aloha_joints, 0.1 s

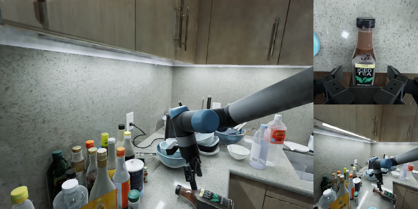R joints -186 -49 82 -106 -100 -35, 638 21 104, -31 -14 -94, 50 -87 -3, 85. Camera 286 454 524, 82 -53 -21, -54 -84 3
[-3.252, -0.855, 1.431, -1.847, -1.746, -0.609, 1.00]

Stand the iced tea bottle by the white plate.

[-3.240, -0.842, 1.431, -1.768, -1.817, -0.532, 1.00]
